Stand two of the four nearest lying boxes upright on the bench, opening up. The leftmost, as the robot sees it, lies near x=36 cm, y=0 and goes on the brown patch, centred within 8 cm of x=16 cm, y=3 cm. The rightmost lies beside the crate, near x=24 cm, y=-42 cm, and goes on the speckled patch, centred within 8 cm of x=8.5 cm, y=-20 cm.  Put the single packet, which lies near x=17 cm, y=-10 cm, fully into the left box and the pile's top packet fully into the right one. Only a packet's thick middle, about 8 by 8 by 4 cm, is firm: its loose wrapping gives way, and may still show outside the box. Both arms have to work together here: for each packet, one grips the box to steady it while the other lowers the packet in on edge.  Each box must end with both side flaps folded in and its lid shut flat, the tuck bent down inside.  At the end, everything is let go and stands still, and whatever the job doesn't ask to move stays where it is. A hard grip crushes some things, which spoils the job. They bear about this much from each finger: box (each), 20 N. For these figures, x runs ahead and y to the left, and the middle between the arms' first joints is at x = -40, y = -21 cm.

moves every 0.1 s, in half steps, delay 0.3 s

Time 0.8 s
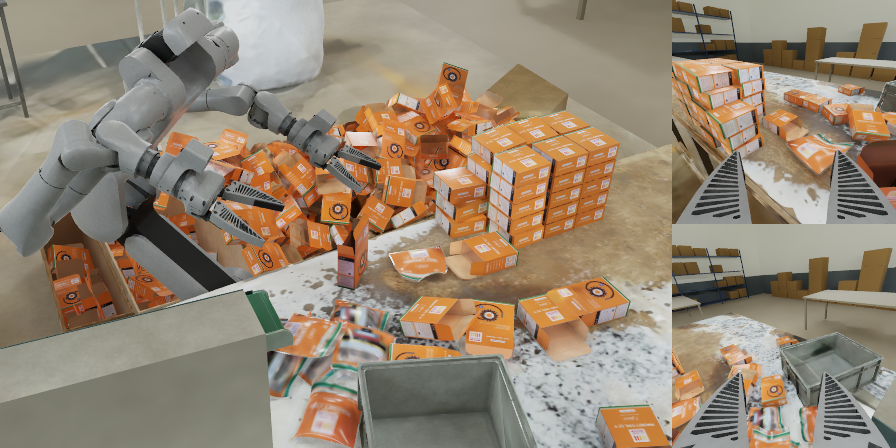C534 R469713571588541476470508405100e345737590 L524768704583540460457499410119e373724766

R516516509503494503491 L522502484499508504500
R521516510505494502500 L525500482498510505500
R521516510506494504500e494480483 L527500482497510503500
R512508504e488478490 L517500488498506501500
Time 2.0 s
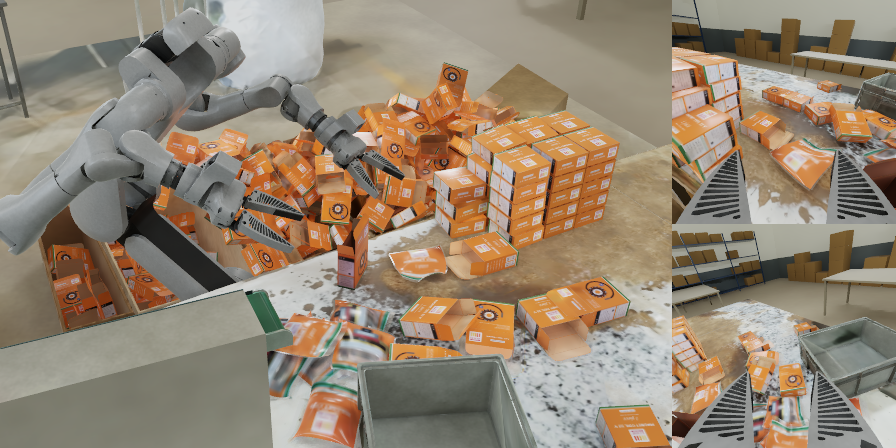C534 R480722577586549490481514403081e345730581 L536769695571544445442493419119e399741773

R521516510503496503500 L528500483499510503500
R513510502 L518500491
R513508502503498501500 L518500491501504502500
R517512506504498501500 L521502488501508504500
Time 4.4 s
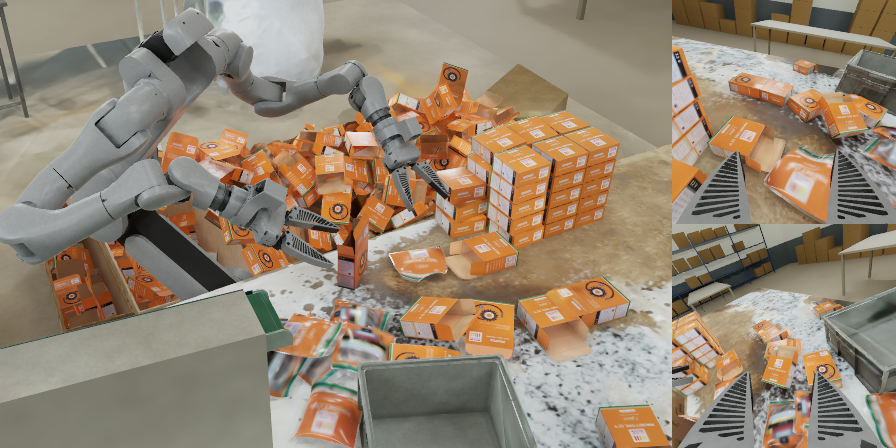C534 R499741591585553503485530406081e352729575 L560774682545558432423487438119e454734783

R519510512504506494500 L532500495507506502500
R519510512506506493500 L535500496507506502500
R515504505502504495500 L523498500504504501500e534466500
R513502506502506495500 L526496501506502500500e534462500
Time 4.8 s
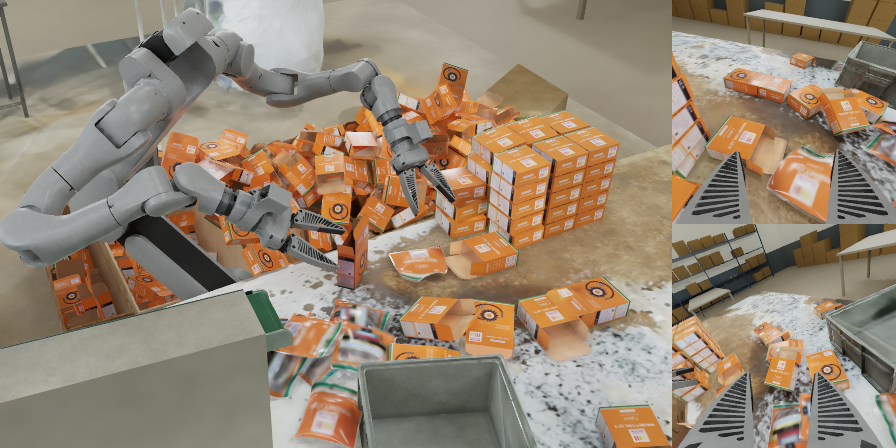C534 R501744593586551503484533407081e352732577 L564775680541562433420488441119e462727784

R517508511504508494500 L529504498509504501500
R518508515505508492500 L535500498509504501500
R519508512505508492500 L538498499509506501500
R513502506504506494500 L526494501506504500500
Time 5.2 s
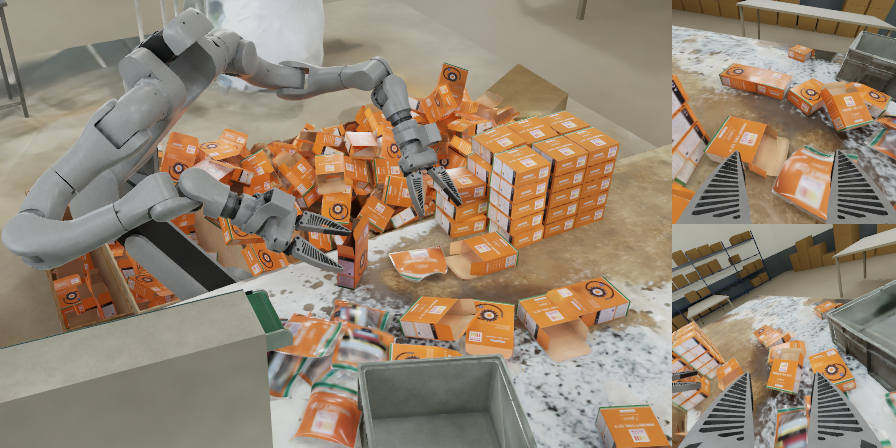C534 R504746595587549501481536409081e352735580 L568777679537566434418489443119e470721783

R514500503504508492500 L529490502508502499500
R516508509504508492500 L525508499511504502500
R517508513505510492500 L534502500511504502500e546460479
R519510510505510490500 L538496499511504500500e545458477
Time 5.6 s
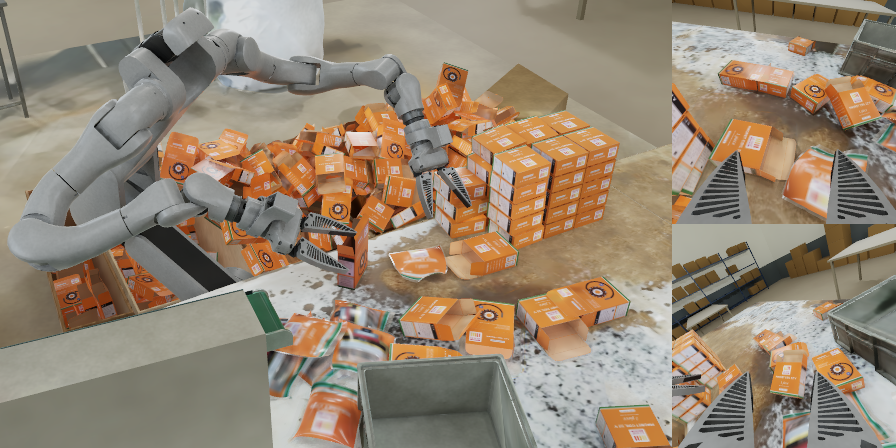C534 R507749598589545499478540411081e352738585 L573778678533570437416491446119e479715780

R514502503504506492500 L532486501
R514504503504508494500 L530488500506502498500
R516510509505510492500 L525506499511504502500
R520510508507510489500 L533502497511504502500
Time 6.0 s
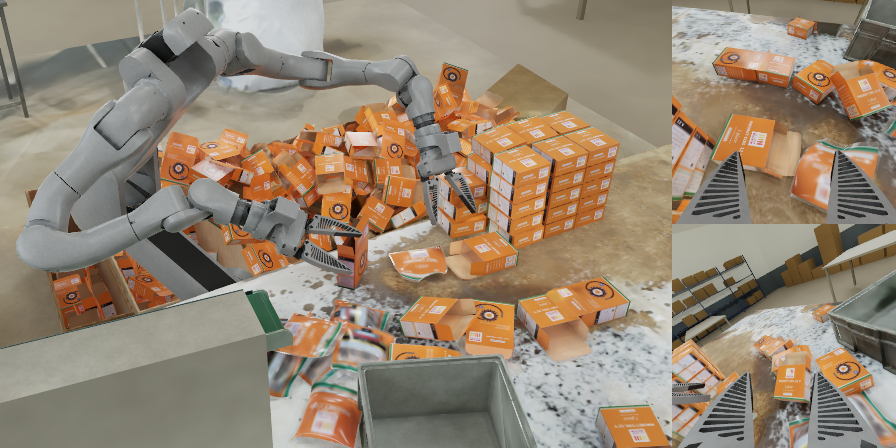C534 R510752601591540495476544413081e351742591 L577782678529576442415493448119e487710775

R520510508505510490500 L534496494511504500500
R513504502504508494500 L524492496506502500500
R513502500504506494500 L521494494504502501500e525472480
R513508506504508492500 L519506499508502504500e529470474
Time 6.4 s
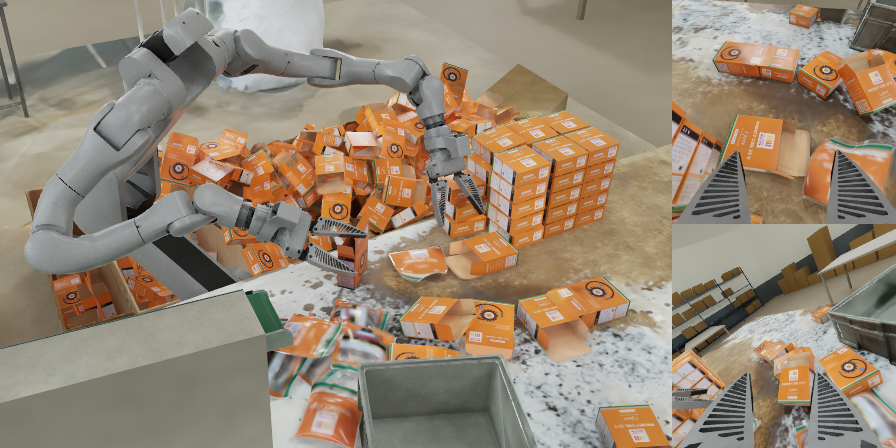C534 R512755604593537492474548416081e351745596 L581784678527580446414495450119e492707771

R513510506504508492500 L532492499508502499500
R514506503504506492500 L526492495506504500500
R512504504502506493500 L519498493507504502500
R510504505502506495500 L519496493506502500500
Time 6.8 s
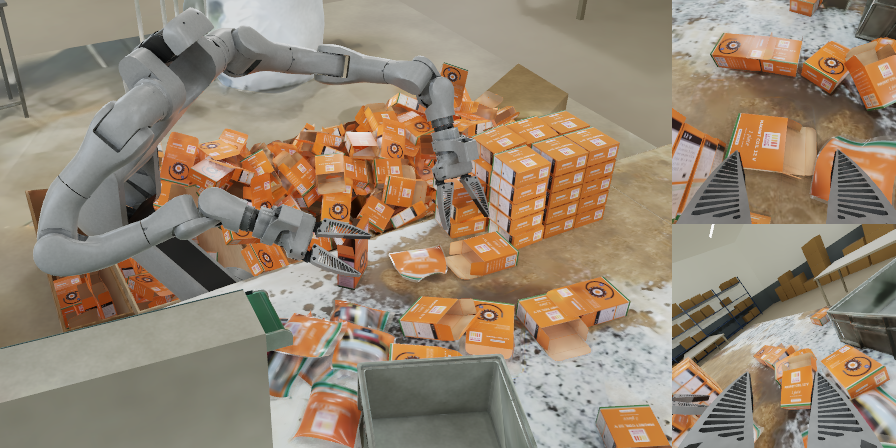C534 R515757606594532488472552419081e352749602 L585786679524584452413497451119e498701765

R509502501502504495500 L514494493
R509502501502504495500 L511500496503502501500
R508504504503504497500 L510506498505504502500
R507502502501504496500 L512498493
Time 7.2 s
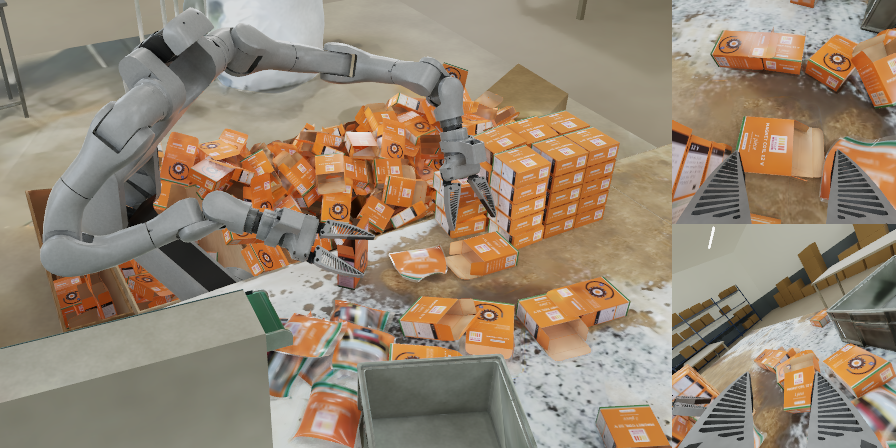C534 R516759608595529485471554421081e352751607 L588786678523586455412499453119e503698760

R508502499501504496500 L512496493502502499500
R507504502 L509500497504502501500e511482483
R507500502501504497500 L509500497e511480483
R505500502 L515492495502502499500
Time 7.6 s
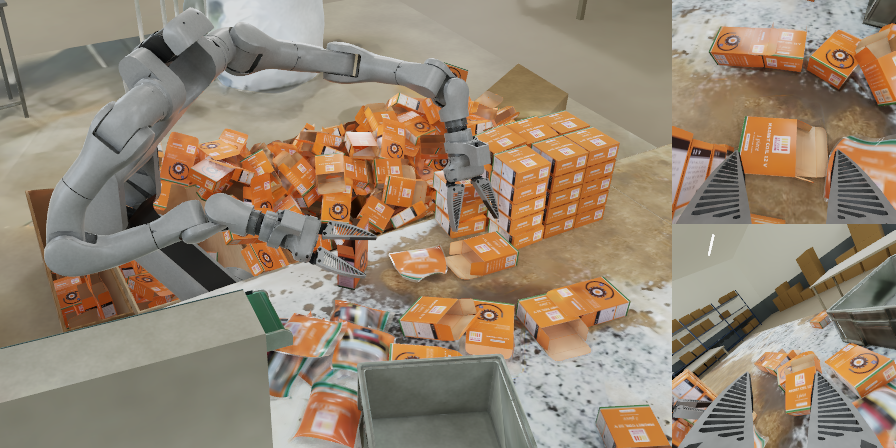C534 R518760609595527483471556422081e353752610 L590787678521588457411499454119e505696756

R506500500501504496500 L511496496
R504500499 L509496495
R504500501 L506500498502502499500
R504500501501502497500 L506502498
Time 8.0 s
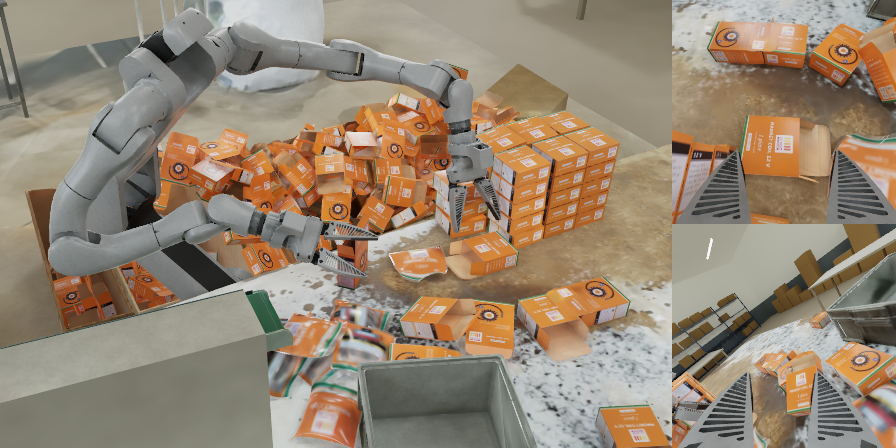C534 R518761610595526482470557423081e353752612 L591788678520589459411499455119e506694754

R504500501 L505500496503502501500
R504500501 L505502496
R505500502501502497500 L507498495
R505500502 L506500498502502499500
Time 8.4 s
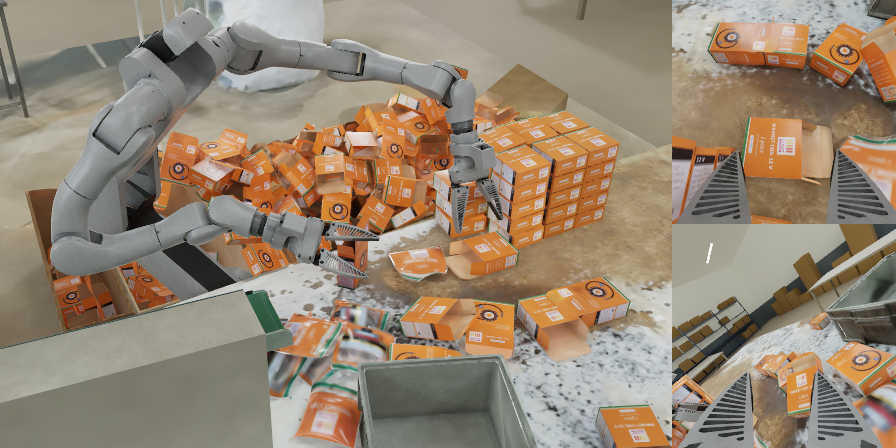C534 R519762610595525481470558424081e354753614 L592788678519590460410500456119e507693752

R504500501501502496500 L506502498
R504498501 L507500495503502501500
R504502501 L505500496
L504496494
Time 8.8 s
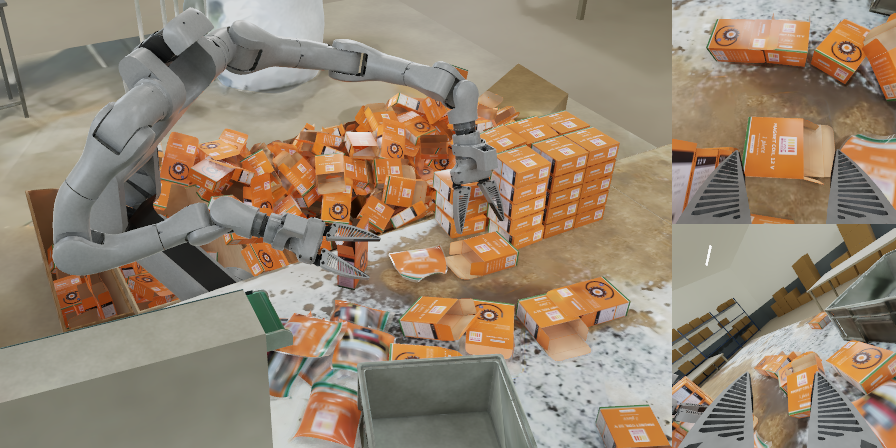C534 R520762611595524480470559425081e354753616 L593789678518590461410500456119e508692749

hold
R502496499
R500496500
hold
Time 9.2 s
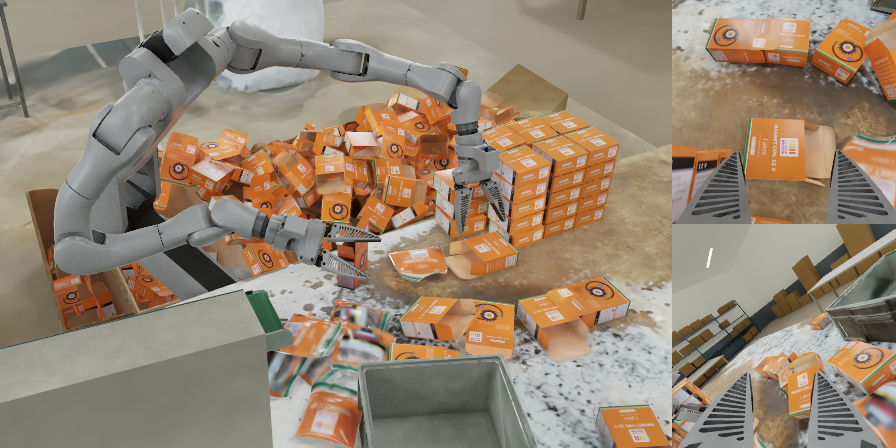C534 R520763611595523480470559425081e354754617 L594789677518591462410500457119e509691747

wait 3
L514526493
L529552485502502499500
L525552482
L518536480
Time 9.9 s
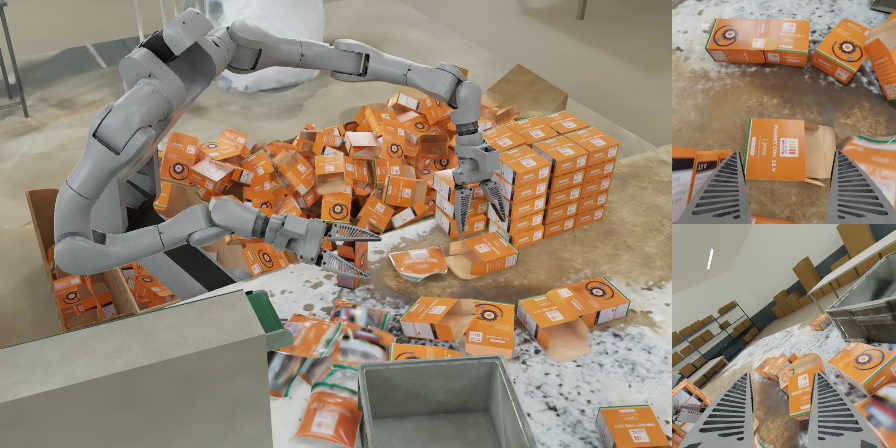C534 R520763611595522480470559425081e354754617 L594789677518591462410500457119e509691747

L513532484
L510526486
L507520489
L505514492
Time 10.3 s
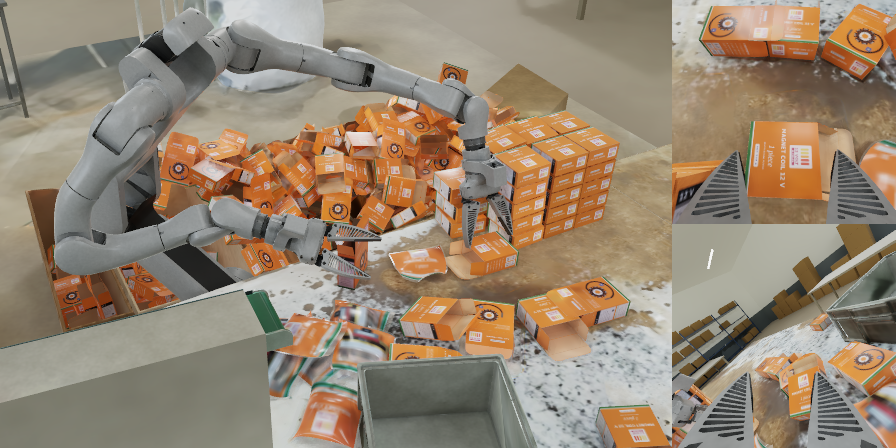C534 R520763611595522480470559425081e354754617 L599798676518591463409500458119e511693737

L504510492
L502504495500500500495
L499502498500500500495
L500500500500500500495
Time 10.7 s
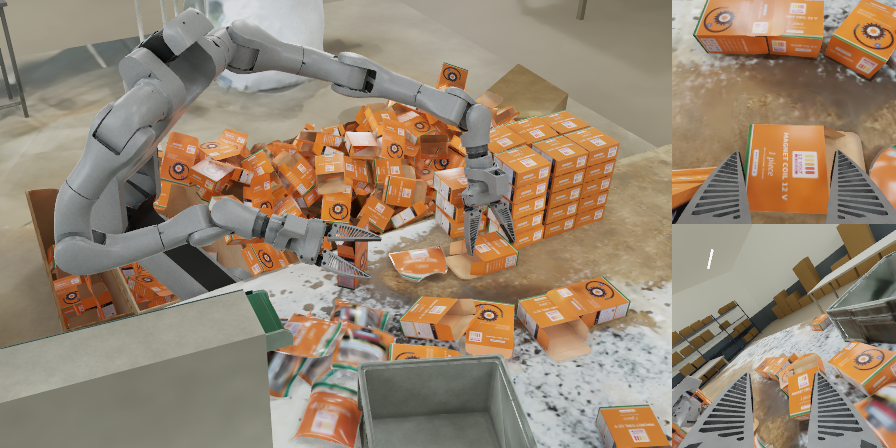C534 R520763611595522480470559425081e354754617 L601803674518591463409500458119e512694731

L500500500500500500495
L501502502500500500495
L500502500500500500495
hold
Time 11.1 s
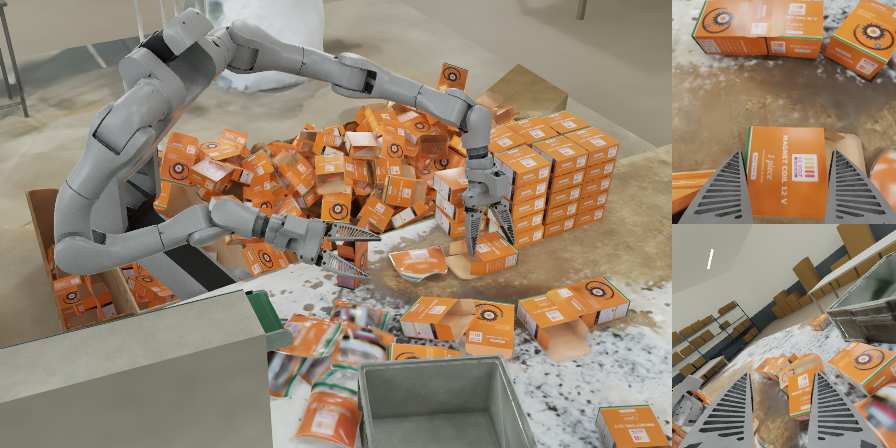C534 R520763611595522480470559425081e354754617 L601803673518591463409500458112e512694730

hold
hold
hold
L498500501500500500495
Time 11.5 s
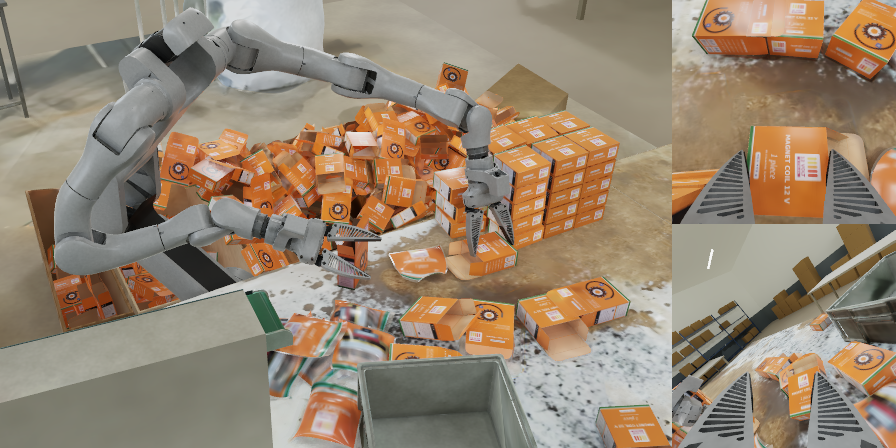C534 R520763611595522480470559425081e354754617 L601803673518591463409501458107e512694729

L498500501500500500495
L501502504500500500495
L501500502500498500507
hold
L497482497
L498464494
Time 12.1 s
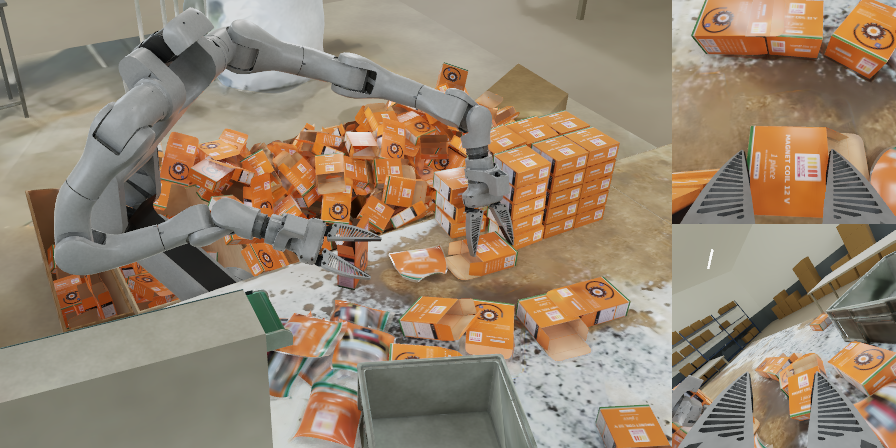C534 R520763611595522480470559425081e354754617 L601803673518591463409500458106e512694730

L502438476492502496500
L505418456486504490500
L491434452482500492500
L470460453480494499500
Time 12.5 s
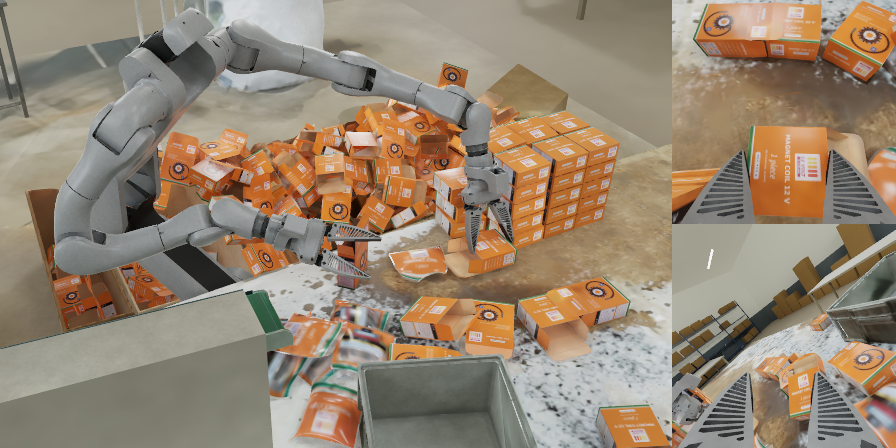C534 R520763611595522480470559425081e354754617 L600799672518591462409500458106e512694733

L463478458482492502500
L457482458482492504500
L452484456483492506500e479548531
L449486455484492508500e479552523
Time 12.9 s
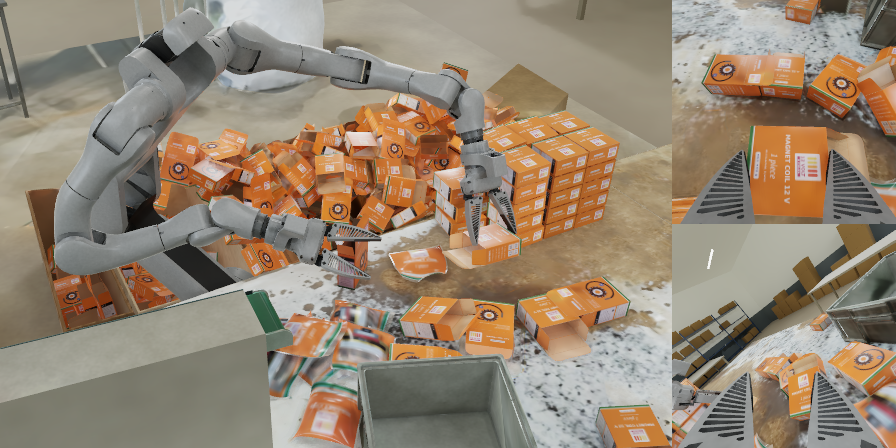C534 R520763611595522480470559425081e354754617 L598785660522584450410498457106e510695743

L444492450483492511500
L442490447483494511500
L445488448483494511500
L463496469490496508500
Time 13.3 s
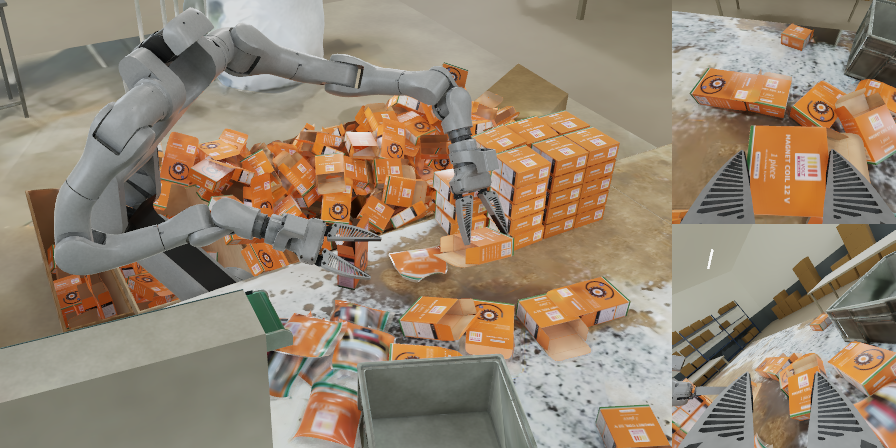C534 R520763611595522480470559425081e354754617 L592780652523578442413490452106e506703749

L460498468492498507500
L456482454484494510500e489524504
L446480445481494513500e485530501
L456480454485494512500
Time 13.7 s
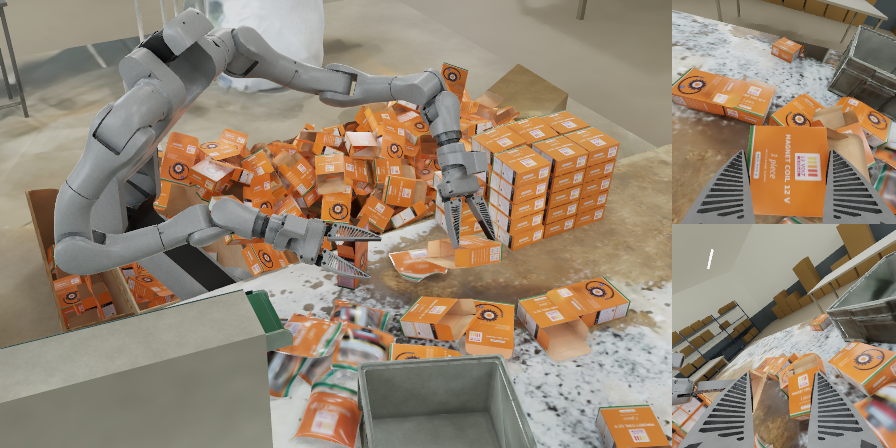C534 R520763611595522480470559425081e354754617 L583777643522572434416479450106e503711750

L447482447484496514500
L443482444482496515500
L443482444483496517500e486532490
L441482443483498517500e488524491
